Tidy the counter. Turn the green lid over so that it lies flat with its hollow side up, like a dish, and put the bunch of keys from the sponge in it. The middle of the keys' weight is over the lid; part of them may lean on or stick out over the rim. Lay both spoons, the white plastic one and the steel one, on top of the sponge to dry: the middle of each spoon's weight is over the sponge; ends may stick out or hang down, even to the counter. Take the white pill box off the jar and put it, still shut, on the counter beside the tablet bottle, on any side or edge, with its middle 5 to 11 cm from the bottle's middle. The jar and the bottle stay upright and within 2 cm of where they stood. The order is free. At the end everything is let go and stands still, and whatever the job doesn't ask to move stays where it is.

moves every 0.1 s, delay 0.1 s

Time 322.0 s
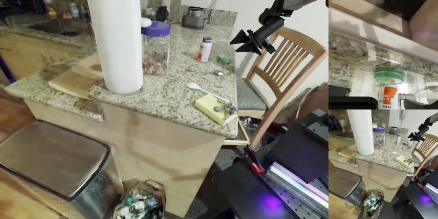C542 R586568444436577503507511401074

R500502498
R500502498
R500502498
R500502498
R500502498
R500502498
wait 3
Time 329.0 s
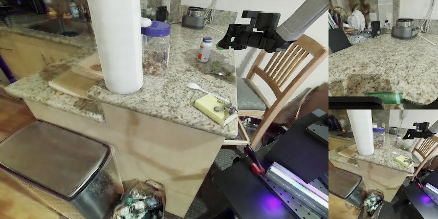C542 R576568448461519590592504539069

R505523489499498495500
R505519488499499496500
R505519488499499497500
R505521489498499497500
R505522489498499497500
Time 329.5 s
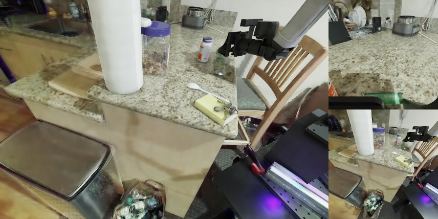C542 R578574445460519590592501540069

R505521490498499497500
R504521490497500497500
R504521491496500497500
R504520491496500497500
R504521491495500496500
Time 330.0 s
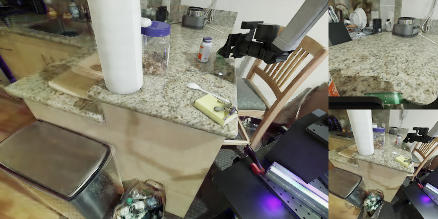C542 R578574445460516590591501540069

R504520491495500496500
R504520491495500496500
R504520491495500497500
R504519492495500497500
R504518493495500497500
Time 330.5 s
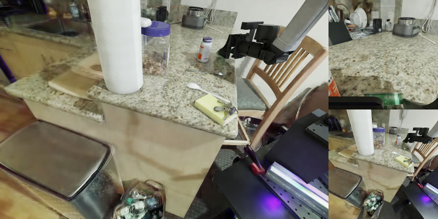C542 R578575444460517590591500541070

R503515495496500498500
R502505499
R499492504
R499492504
R499492504
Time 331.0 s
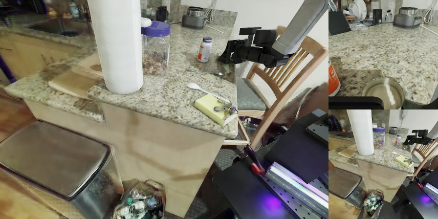C542 R579581442460523589591500541069

R499492504
R499493504
R499493504
R499493504
R499493504
R499493504
R499493504502500501514
R499493503502500501505
R499494503
R498494503
R498494503
R499495502
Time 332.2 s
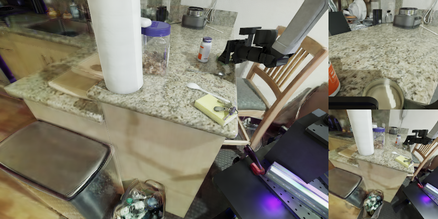C542 R579581442460523589591500541074

R503495495
R506494487
R509481479495500498500
R511468473489500495500
R506446474485499493500
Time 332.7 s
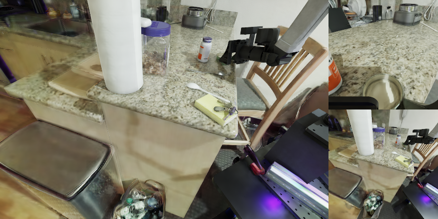C542 R581580438461530587591500541074

R502435474484498491500
R486446466488493491500
R472458458495488493500
R466481444494485491495
R469497436491485488495
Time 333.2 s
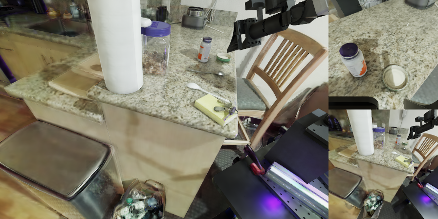C542 R577564420460558571587499550072

R471496437492486488495
R470490440494486489495
R469488442494487490495
R468489442494488491500
R468491441493488491495
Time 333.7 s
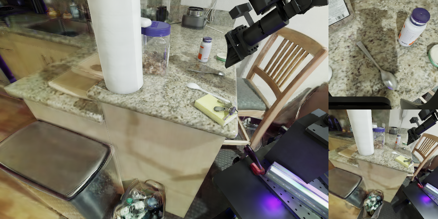C542 R564566389458578547569494572062

R468494439492489491495
R468498439490489490495
R469504437489489489500
R469505436489489489495
R468504434488488489500
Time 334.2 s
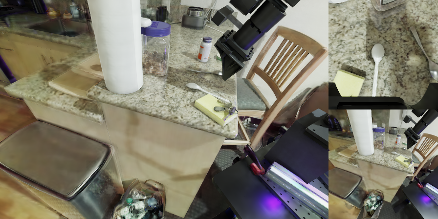C542 R552564362464590525551496586050

R469503437488489490495
R470503440488489491500
R478503455491493493500
R485504467493495496500
R493504483496498497500
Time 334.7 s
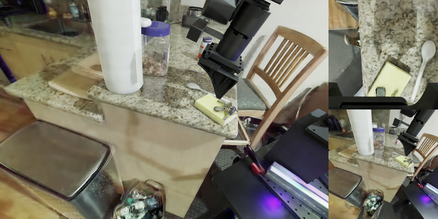C542 R540564339475596508535501594046

R497504491497500498500
R499504495
R500504496
R500504497
R500504497
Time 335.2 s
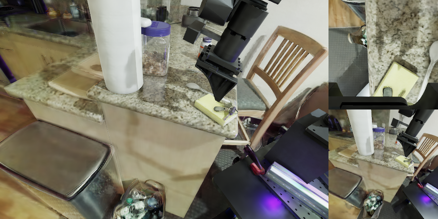C542 R539564336475597506535503594046

R500504497
R500503498
hold
hold
hold
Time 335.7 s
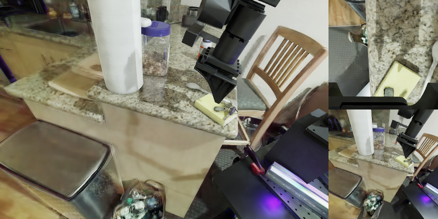C542 R539565336477597505535504594046

R503504502501497499500
R506508504501494498500
R510515505501492495500
R514522506501491493500
R515529505500493491500
R516533504500495489500
R513530503500497490500
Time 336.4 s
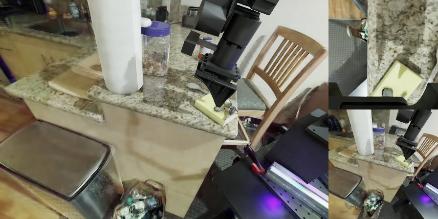C542 R541569336481598503528502596046

R512525503500498492500
R511516503500499495500
R509510503500499497500
R509509503
R508509503
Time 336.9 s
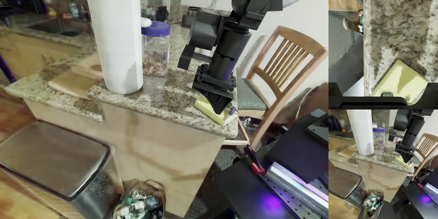C542 R542574336487599503527501596046

R509509503
R509508503
R507506503
R503503503
R502502503
R501501502
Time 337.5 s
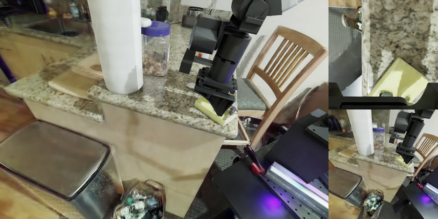C542 R544576336489599503526500597046

hold
hold
hold
R500499500500500500466
R500499500500500500466
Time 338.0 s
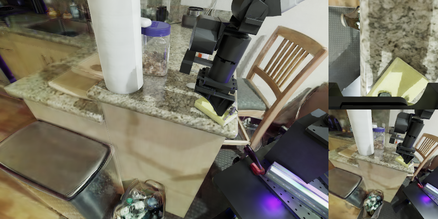C542 R544577336490599503526500597040

R500500500500500500481
R500500500500500500494
R500499500500500500494
R500500500500500500494
R500500500500500500504
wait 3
R498490500501500503500
R497481500501500506500
R494459501502500514500
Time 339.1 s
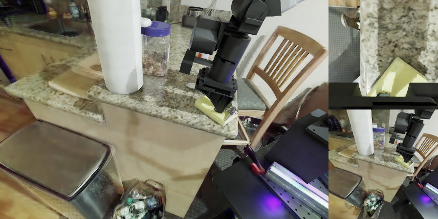C542 R544577336490599502526500597020

R491438501502500521500
R495434513503500523500
R502444525503501520500
R516471546502501511500
R526491560502501505500
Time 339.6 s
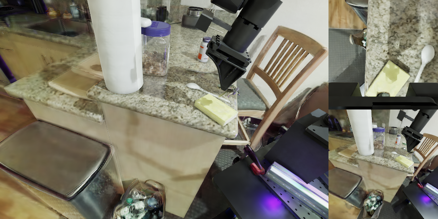C542 R543558342468595506528504596020

R531500567
R531499567502497502500
R529496566502495504500
R528495565503495504500
R525497566503496504500
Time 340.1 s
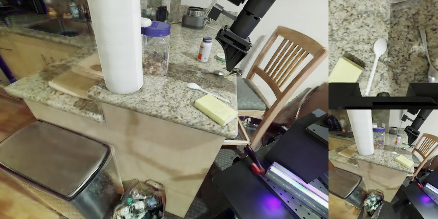C542 R557560371469595508535504594020

R521499568504498503500
R514499572504502503500
R510497575506505504500
R507495577507509504500
R505495578507512504500
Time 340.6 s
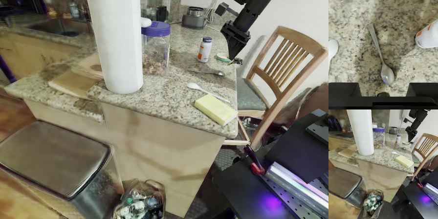C542 R568563400469594512543503590020

R504495580507514504500
R505496581507516504500
R507496580507518503500
R509497579507519502500
R508506560503516500500
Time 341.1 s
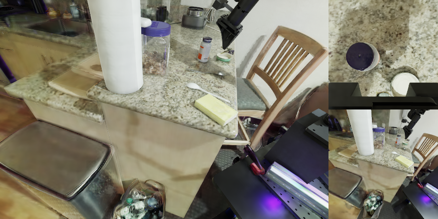C542 R572566437468591526562499578020

R507515544501513499500
R504525520497508497500
R502530508495505496500
R501523502496503497500
R500514502498502498500
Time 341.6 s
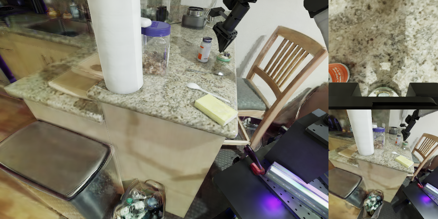C542 R575576445473593524569501572020

R499503504500502499490
R499502504
R499502504500502499504
R500502503
R500502503
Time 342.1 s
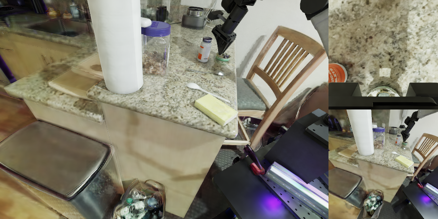C542 R575578446474594523569501572020

R500502503
R500502502
R500502501
hold
hold
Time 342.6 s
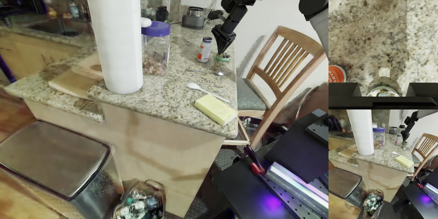C542 R575578446474594524570501571020

hold
hold
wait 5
R501501500500500499514
R501501500500500499511
R500500500500500500507
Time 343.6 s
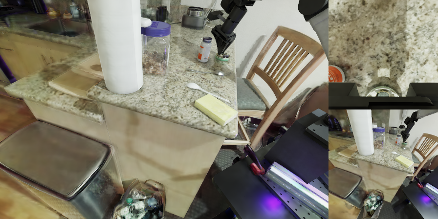C542 R575579446476594524571501571029

R498493501501500501495
R497490501
R497490501
R498490502
R498490502
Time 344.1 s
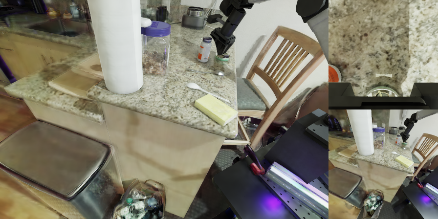C542 R576581446477595522571501570030

R498491502
R498481503504500502500
R498472504506500503500
R497453506510500505500
R497436506513500506500
R496446486512500506500
R496463465509500504500
R492491438501499501500
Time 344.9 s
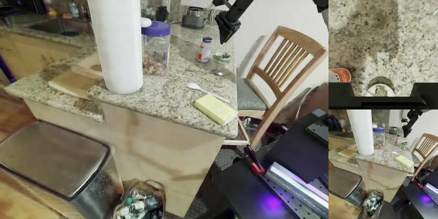C542 R575561445470588538571495570030

R484510424496498499500
R475520422493497497500
R470519425493498497500
R466514430495498497506
R465512431495498498506
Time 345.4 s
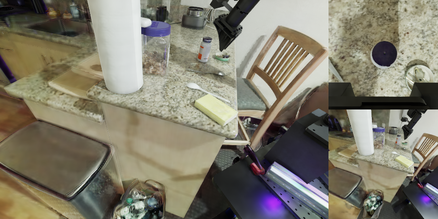C542 R562564415469590530565497576032

R465511432495498498505
R465512432494499498500
R466514432494499497500
R467514431494499496500
R472516434494499496505
